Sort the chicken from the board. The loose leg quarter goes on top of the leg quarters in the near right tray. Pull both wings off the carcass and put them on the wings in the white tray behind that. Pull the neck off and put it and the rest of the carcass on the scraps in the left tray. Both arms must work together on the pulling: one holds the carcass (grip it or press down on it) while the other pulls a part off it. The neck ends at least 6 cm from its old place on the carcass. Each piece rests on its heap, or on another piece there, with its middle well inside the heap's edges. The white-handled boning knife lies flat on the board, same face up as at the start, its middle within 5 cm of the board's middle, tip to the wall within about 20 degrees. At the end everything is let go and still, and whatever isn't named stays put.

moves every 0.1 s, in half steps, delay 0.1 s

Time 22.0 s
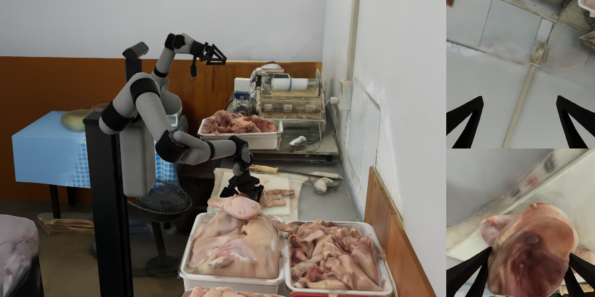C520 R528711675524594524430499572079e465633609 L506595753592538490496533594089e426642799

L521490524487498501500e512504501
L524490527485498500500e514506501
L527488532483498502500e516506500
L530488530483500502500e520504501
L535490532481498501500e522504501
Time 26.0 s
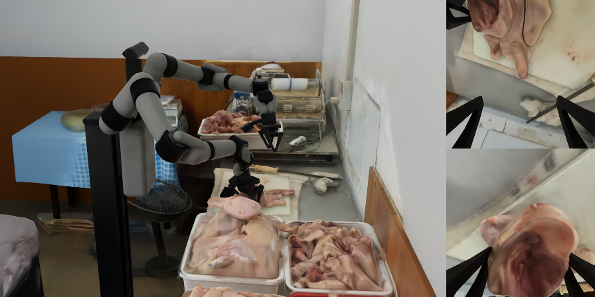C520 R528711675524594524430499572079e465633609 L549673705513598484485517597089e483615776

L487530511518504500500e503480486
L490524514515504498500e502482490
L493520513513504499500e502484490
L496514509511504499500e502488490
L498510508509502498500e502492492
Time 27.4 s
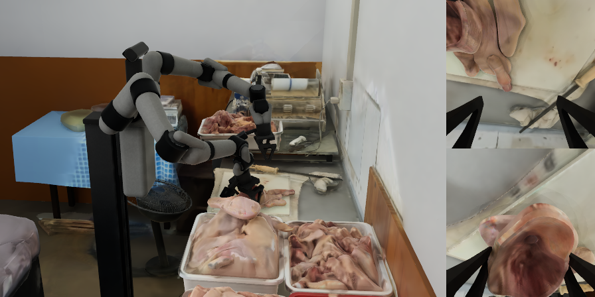C520 R528711675524594524430499572079e465633609 L545681709512599501490500599089e484611772

L534548480500492502469
L546574466499488504483
L550584455497486505500
L551586453497486505500
L545588453497486505500
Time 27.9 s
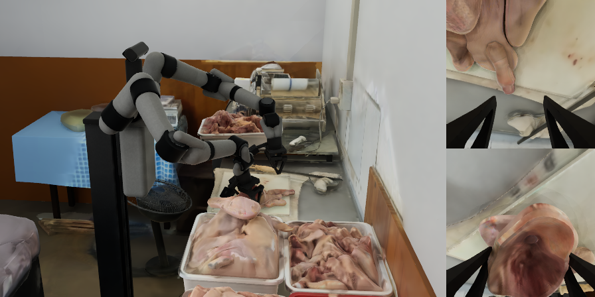C520 R528711675524594524430499572079e465633609 L557696704511599503480499598057e490620762

L523582465497494505500
L504578476
L497560487
L499544498
L497520495
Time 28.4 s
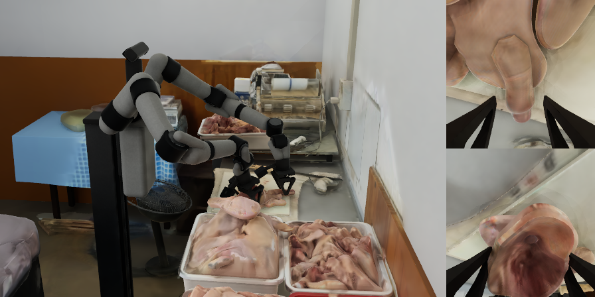C520 R528711675524594524430499572079e465633609 L562714699509600503475500597057e494631749

L497506495
L498498493
L499498496
hold
hold
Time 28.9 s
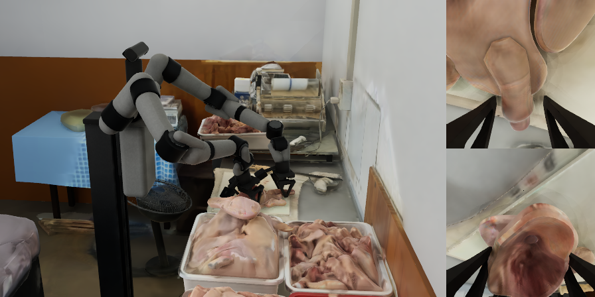C520 R528711675524594524430499572079e465633609 L562716700508600503475499597057e494633748

hold
hold
L500500500500500500460
L500500500500500500460
L500500500500500500460
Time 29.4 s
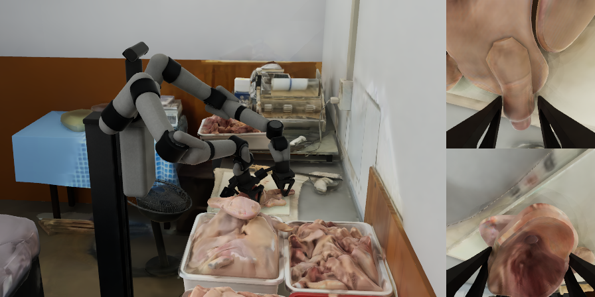C520 R528711675524594524430499571079e465633609 L562716699508600502475500597039e494633748

L500502502500500500466
L500502502500500500466
L500502502500500500466
L509500504
L520500509
L530492514501500496490
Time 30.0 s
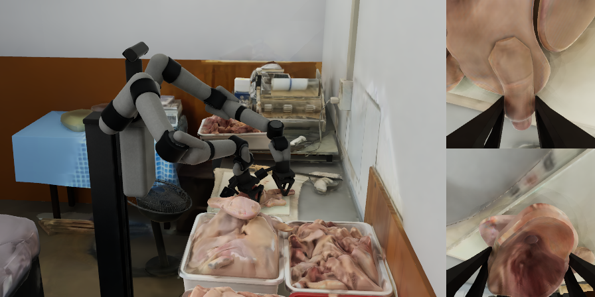C520 R528711675524594524430500572079e465633609 L563716699508600501476501597035e494633747

L533484517503498495490
L531472516503498495490
Re503486503 L531464508501500494490
Re503486503 L517474496
L509488498
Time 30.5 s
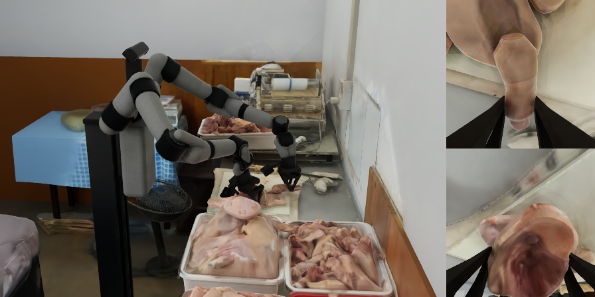C520 R528711675525594524430500572079e466632609 L569711702511599503476500597033e496630743

hold
hold
hold
L496474509
L491448518
L485412544
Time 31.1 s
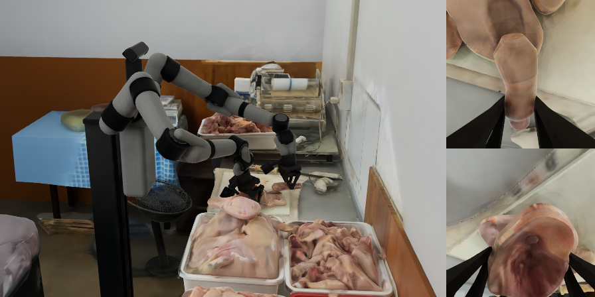C520 R528711675524594524430500572079e466631609 L568708701510599502477501597033e495628746

L483390566503496497490
L469396591505486497490
L461408606505476495490
L449428619505472497490
L446438625505470497490
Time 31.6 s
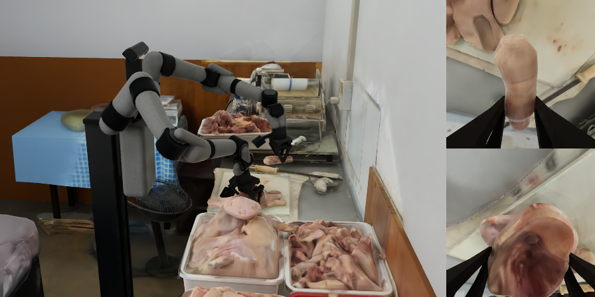C520 R528711675524594524430500572079e466631610 L559685717512599503468501595033e486613768

L444444626505468497490
L443444622503470497490
L443444620503470497490
L442442617501470496490
L440446617501470496490
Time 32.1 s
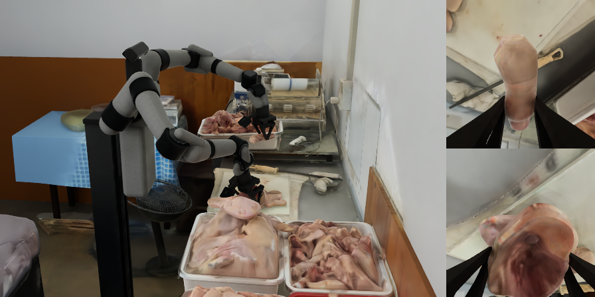C520 R528711675524594524430500572079e466631610 L544672746512599509446499584033e465597787

L440448617501468496490
L439456619500468498490
L439462619500470498490
L437474620498474500490
L435482618496478501490
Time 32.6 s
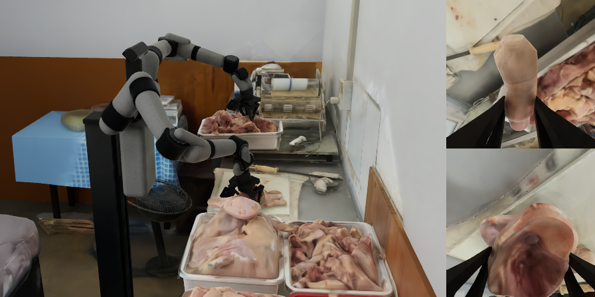C520 R528711675524594524430500572079e466631610 L529662776511599512427500568033e442587793

L435490620495478503490
L435494626497476503490
L436500622495476503490
L437506620493476504490
L441528603495484503490
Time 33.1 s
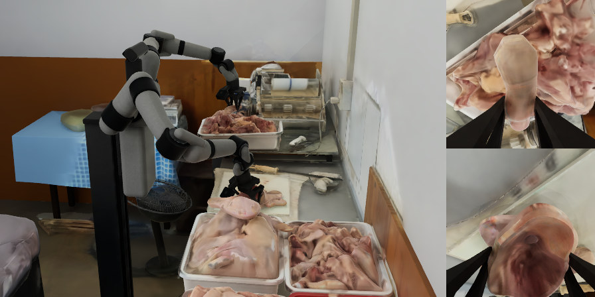C520 R528711675524594524430500572079e466631610 L514659806507599510416501554033e427584794

L450544582498490501490
L459554558
L468556546
L481546526
L488538514
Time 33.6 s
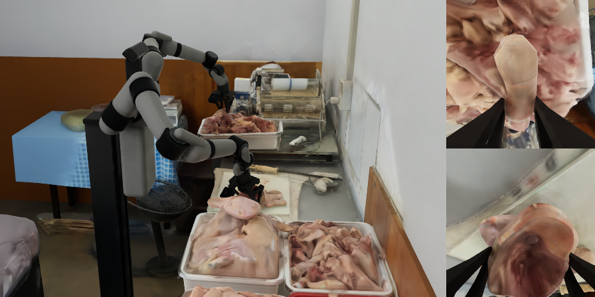C520 R528711675524594524430500572079e466631610 L504670823506599509412501548033e427585794

L500520500
L502508500
L499502504
L499500504
L499500504
L499502504
hold
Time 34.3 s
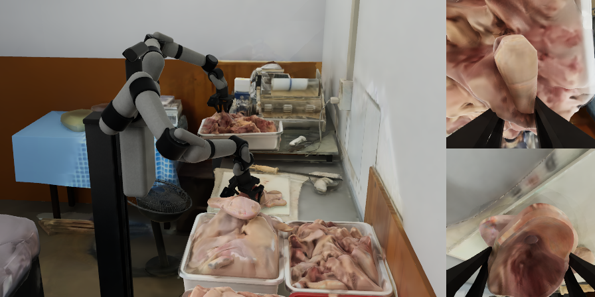C520 R528711675524594524430500572079e466631610 L503673824506599508412501548033e428586794

hold
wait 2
R500500500500500500514 L500500502500500500520
R500500500500500500512 L500500500500500500520
R500500500500500500511 L500500500500500500518
R497506495
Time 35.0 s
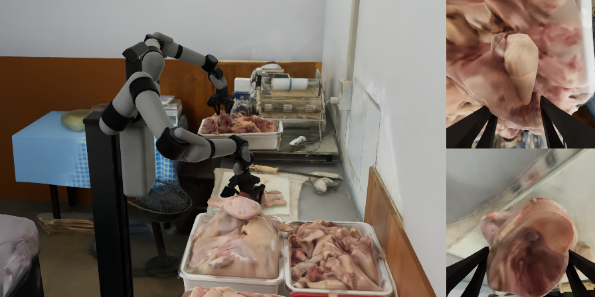C520 R529710675525594525430500571088e466630609 L503673824506599509412501548050e428585794

R496508493
R496508493
R496508493
R490484489 L500472494
R485460484 L497442489
R479438484 L510414459
R485428486 L529398435
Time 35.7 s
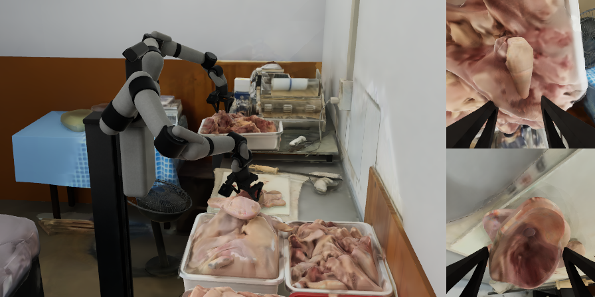C520 R525706675523594526430498571090e465628608 L502668822504600509412499548051e426585794

R487434501 L555434403
R485442517 L571474388
R485458544 L577498375
R488470557 L575502372
R491486560498508500500e528484528 L573502374
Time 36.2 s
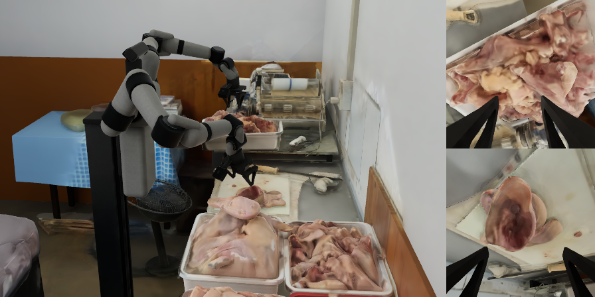C520 R521692680524594525431499572090e464620607 L517657798505599509412500547051e428584794

R490496555498518501500e528484530 L572500370
R502504548495538503500 L563506363
R506508549495552503500 L555510361
R500516549495552505500 L544518358493502513500
R498520549495550505500 L536522355486500523500
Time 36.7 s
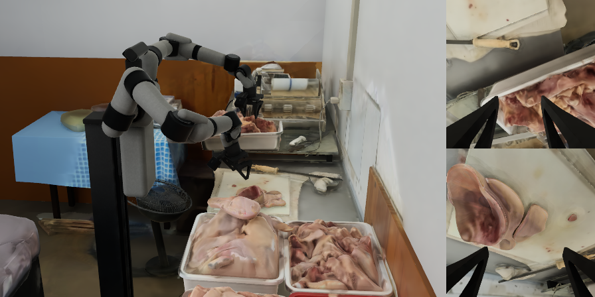C520 R519693694527595515455498589090e470619613 L533659767504600509411500546051e447588792

R503516538497540505500 L528530356482498531500
R497516530499528506500 L517538358483498535500
R497512512497514503500 L509540356482500532500
R495508503 L504540353482498532500
R499504498 L499542355482498532500e583538422
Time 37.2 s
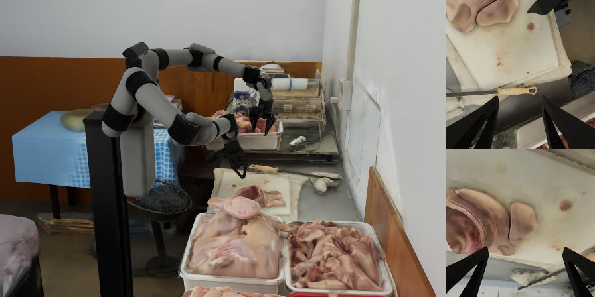C520 R520695702527596507480499598090e474622619 L540667732480598495412484545051e472598781

R499504496 L499540355482498532500e576538412
R499504496 L499540355482498531500
R499504496 L500538352482498531500
R499504498 L495552363488500522500
R499504498 L495562373496502509500
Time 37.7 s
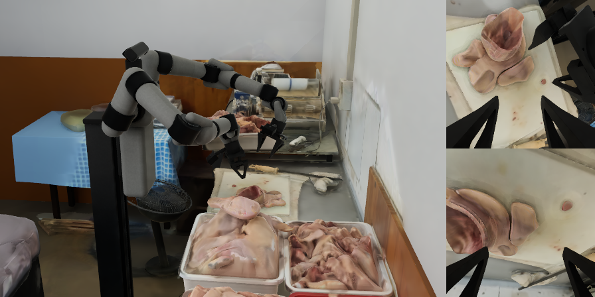C520 R520695701527596506480499598090e474622619 L541677698457588480416469544051e490609760

L496548400e523520415
L501532422e514506429
L501510461
L503498486
L502496499
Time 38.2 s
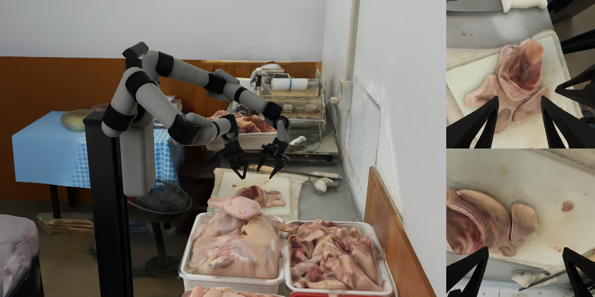C520 R520695701526596506480499598090e474623619 L540687680454586479417467545051e495616744

L502496499
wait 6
R500500500500502498472 L491518494500502500460
R500500500500500498472 L483538487500504500460
R500500500500500500485 L477556486500504500463
R501496502 L469570484500504502484
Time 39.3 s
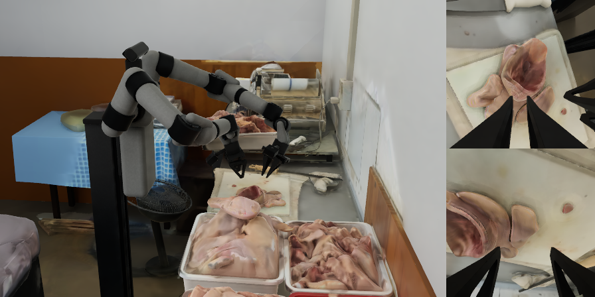C520 R520696701526596506480499598060e474623619 L540690679456587479417469545008e495617744

R504518501500502500500 L475556485
R506540501500504498500 L482542489e500510484
R506564501500506500500 L487532495e500502484
R503572505 L491522494
R506562508 L493516496
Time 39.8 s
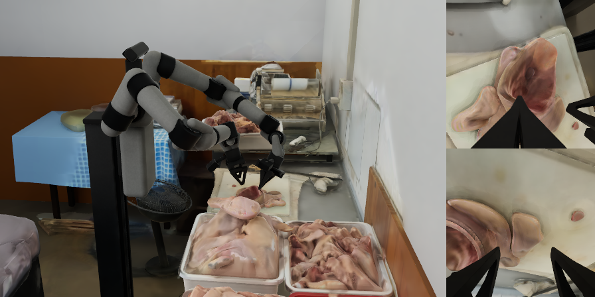C520 R521705700527596504483501598061e474628620 L537701677455587479418469547000e495621742

R506550508 L492514498
R506538508 L492512500
R505530505 L492512500
R500516506 L492512500
R501506504 L492512500
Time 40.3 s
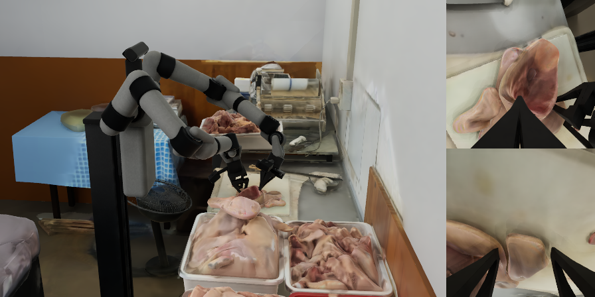C520 R522715701526596504483500599061e475634623 L537701677456587479417469547000e495621742

R501500504 L492510500
L494508500
L494508500
L494508500
L494508500
L494508500
L493508502
L493508502
L493508502
L493508502
L493508502
R500500500500502500460 L493508502
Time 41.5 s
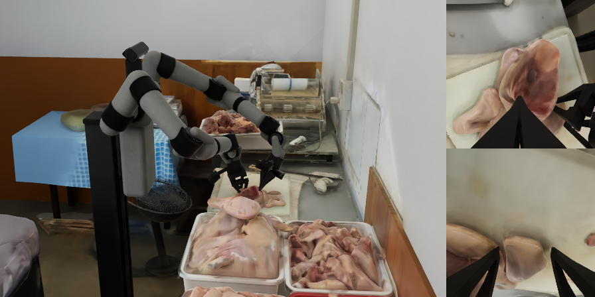C520 R522715702526596505483500599061e475634623 L537702676456587479417469547000e495621741

R500500500500502500460 L493508502
R500500500500500500460 L493508502
R500500500500500500460 L493508502
R500500500500500500460 L493508502
R500500500500500500460 L493508502
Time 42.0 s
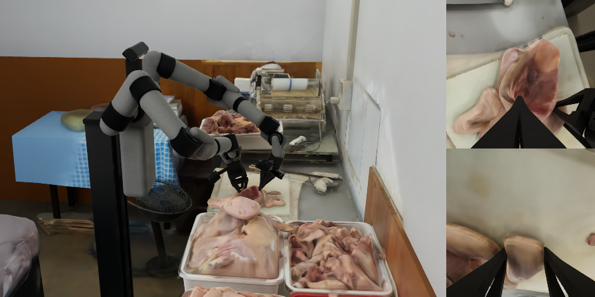C520 R522716702527596505484500599043e475634623 L537702676456587479417469547000e495621741

R488500499 L493508502
R476498498 L493508502
R461490500 L493508502
R453480499 L495508503
R458472496 L497508503
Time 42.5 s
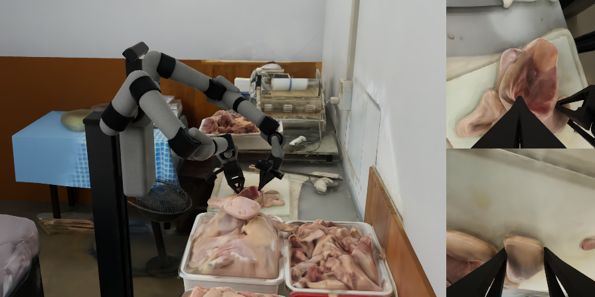C520 R517715702527596505484499599043e474634621 L536702676455587479418469548000e495621741

R471466493 L497506503
R493476486 L499506504
R502488492 L497506503
R504498493 L497506503
R504498493 L497506503
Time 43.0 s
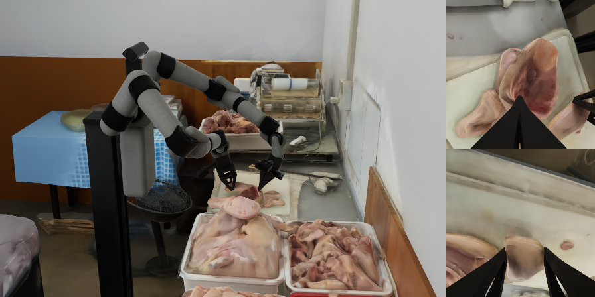C520 R511710702527596506483499598043e472632618 L536702676455587479418469547000e495621741

R504498493 L497506503
R504496493 L497506503
R503496495 L497506503
L497506503
L497506503
L497506503
L497506503
L497506503
L497506503
R496472501 L499484504
R494446500 L499460504
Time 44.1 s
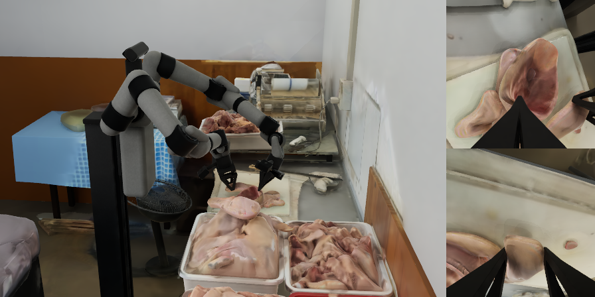C520 R511710701526596505483500599043e471630617 L536702676455587479418469548000e495620741

R496406491 L511428507
R498382475 L528402513
R499398438499520496490 L532412512
R502426408499540496490 L527432507
R503460375496550499490 L514464503e498472485
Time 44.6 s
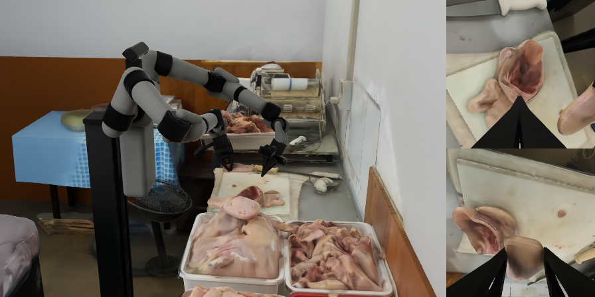C520 R509687694527596504492499600043e465616610 L539687678455587480418468548000e495613743

R505472363497552497490e410426449 L506482501e498478485
R513474359499554496490e409426461 L503488497
R518474362499554496490 L502486490
R535474367502554492490 L502486492
R546474373504552491490 L503488495
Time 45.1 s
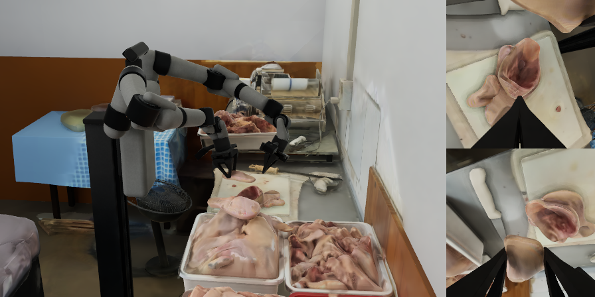C520 R511680661527596489538500592043e446602599 L540685680454586480418467547000e494610742

R565472380508552484490 L503492497
R579474384512550476490e471478499 L500496498e499488487
R587476398515546475490e492490500 L500496498e497488487
R594476404514544477490
R601474410514542477490
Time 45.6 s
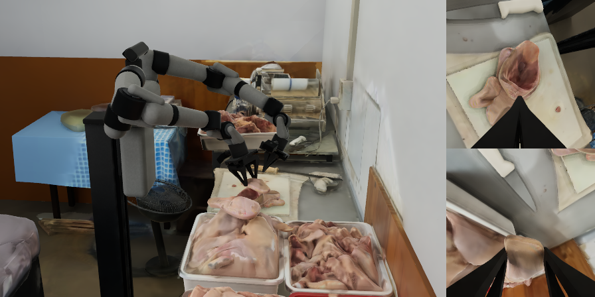C520 R529674632535592484573483566043e438597597 L540684679454586479418468547000e494608741

R597484411514542479490
R589498415516542479490 L492502500507506489500
R588500411517544475490 L484500498509510480500
R581508401517536482490 L471496491515516465500
R573516397515526489490 L468496490517518455500
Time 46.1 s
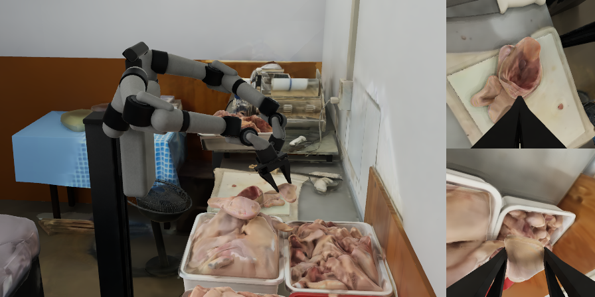C520 R554668606547586478587460529043e445603597 L537685678463592486417474550000e493605741

R564524392513524489490 L465500491521520450500
R559530395515524489490 L468504494523520448500
R556542399517522490490 L464512489527522449500
R558544401515524489490 L458518479531524452500
R552556439508512494490 L449530466534524461500
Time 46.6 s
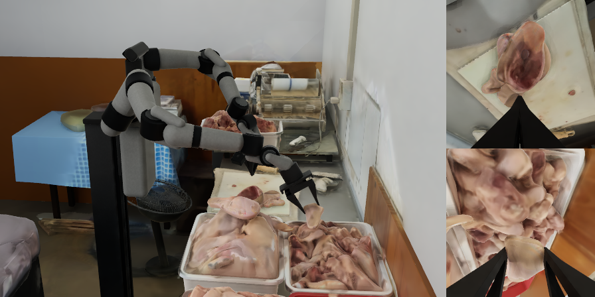C520 R570672576550583477586449502042e456614600 L529687676505599509421499561000e488593737

R551568478 L450538463537522466500
R537564509502494500490 L463536468530518472500
R520554519 L472530472522514479500
R509528515 L493514488511506488500
R502510499 L500506500
